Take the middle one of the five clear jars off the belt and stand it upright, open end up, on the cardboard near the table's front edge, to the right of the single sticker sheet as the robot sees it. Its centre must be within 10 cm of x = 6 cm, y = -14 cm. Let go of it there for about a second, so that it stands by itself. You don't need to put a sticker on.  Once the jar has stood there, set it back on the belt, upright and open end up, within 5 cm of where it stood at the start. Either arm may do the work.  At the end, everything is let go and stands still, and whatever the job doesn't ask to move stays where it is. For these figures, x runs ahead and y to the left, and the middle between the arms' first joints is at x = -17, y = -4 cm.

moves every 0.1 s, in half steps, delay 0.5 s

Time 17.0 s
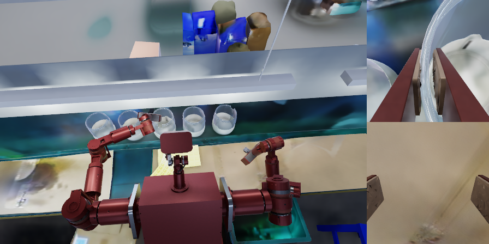C556 R589800384499597525575484565074e616786331 L435786455501579562599508489007e378730366

hold
L500502500500500500530
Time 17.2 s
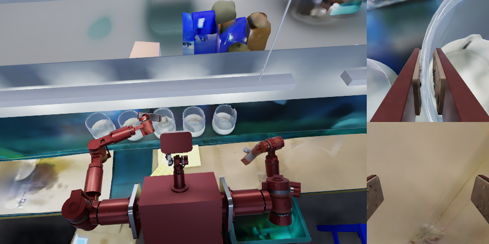C556 R589800384499597525575484565074e616786331 L435787455501579562599508489007e378730366

L500502500500500500530
L500500500500500500510
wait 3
L500490496
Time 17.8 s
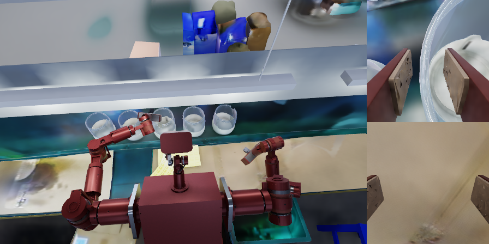C556 R589800384499597525575484565074e616786331 L435787455501579562599508489031e378730366

L501480492
L499478492
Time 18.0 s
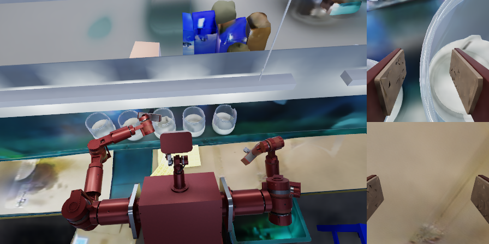C556 R589800384499597525575484565074e616786331 L435787455501579562599508489036e378730366

L499478492
L499478492
L499478492
L499478492
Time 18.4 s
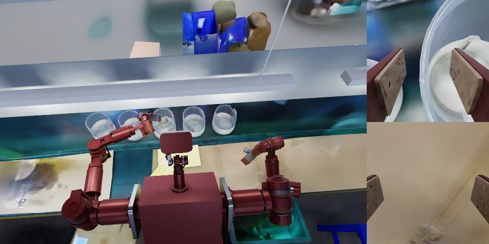C556 R589800384499597525575484565074e616786331 L436785455501578562599508489036e378729366

L499478492
L499478490500500500513
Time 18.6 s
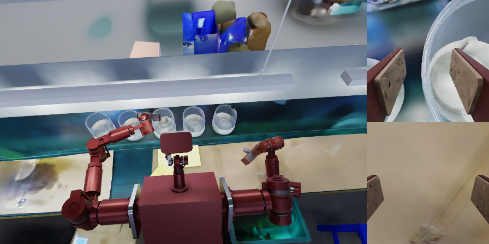C556 R589800384499597525575484565074e616786331 L435782454501578562599508489036e377728366

L499478490500500500513
L499478490500500500515
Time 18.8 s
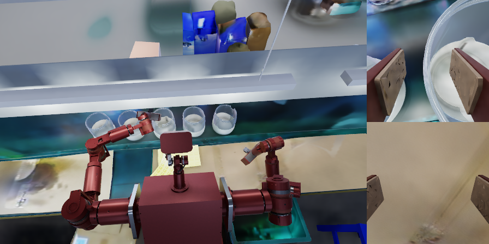C556 R589800384499597525575484565074e616786331 L435781453501578562599508489036e377727366

L499478490500500500513
L499478490500500500515
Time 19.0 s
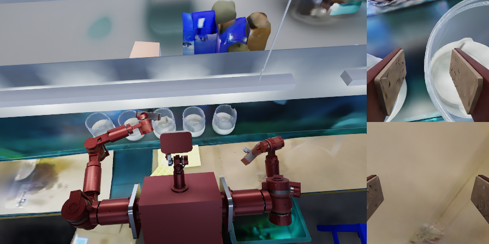C556 R589800384499597525575484565074e616786331 L435778452501578562599508489036e376726366

L499478490500500500513
L499478490
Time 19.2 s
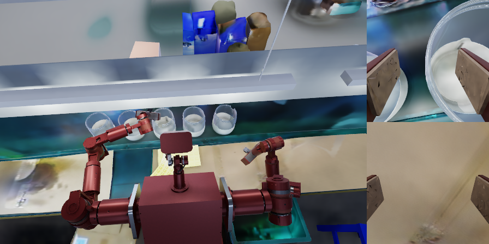C556 R589800384499597525575484565074e616786331 L435776451501578562599508489048e375725366

L499478488
L498488494
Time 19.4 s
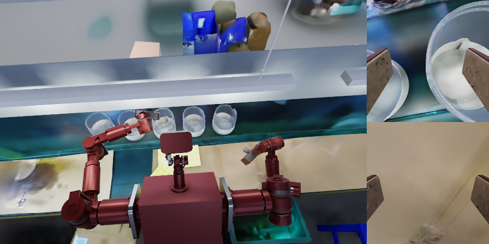C556 R589800384499597525575484565074e616786331 L435774450501578562599508489060e374724366

hold
hold
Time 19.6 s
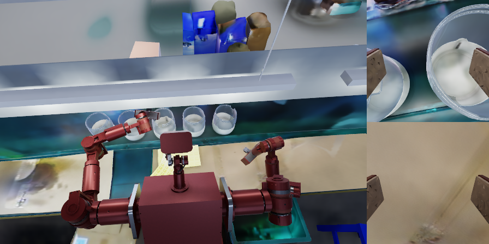C556 R589800384499597525575484565074e616786331 L435771449501578562599508489072e374722366

hold
hold
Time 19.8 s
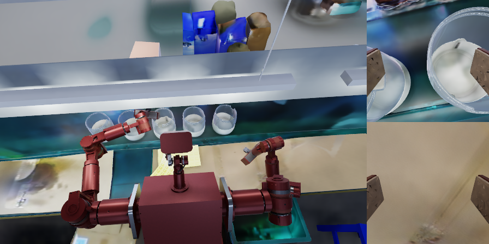C556 R589800384499597525575484565074e616786331 L435769447501578562599508489073e373721366

hold
hold
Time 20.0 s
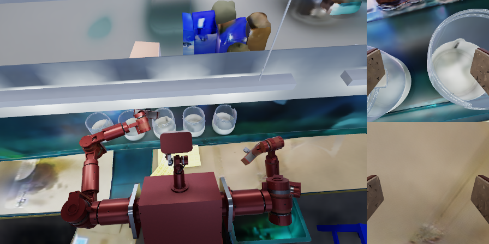C556 R589800384499597525575484565074e616786331 L435768447501578562599508489073e373721366

hold
hold
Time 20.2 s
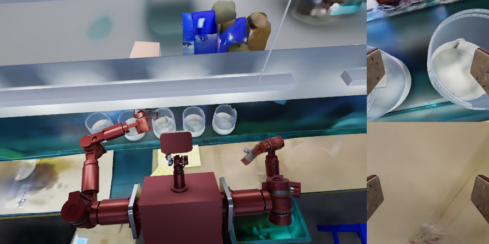C556 R589800384499597525575484565074e616786331 L435768447501578562599508489073e373721366

hold
hold
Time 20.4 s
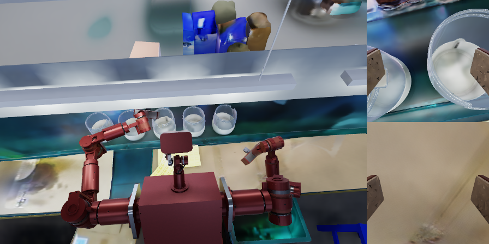C556 R589800384499597525575484565074e616786331 L435768447501578562599508489073e373721366

hold
hold
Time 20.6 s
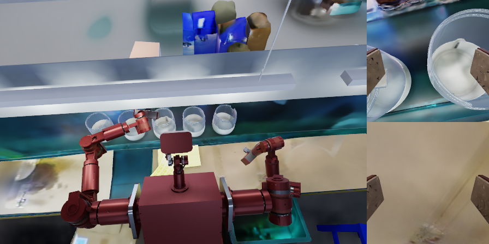C556 R589800384499597525575484565074e616786331 L435768447501578562599508489073e373721366

hold
hold
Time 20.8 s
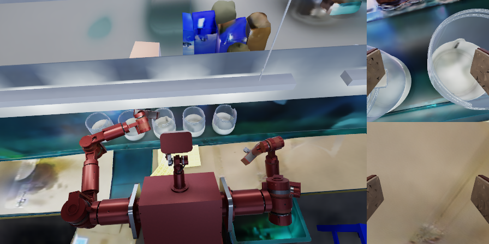C556 R589800384499597525575484565074e616786331 L435768447501578562599508489073e373721366

done
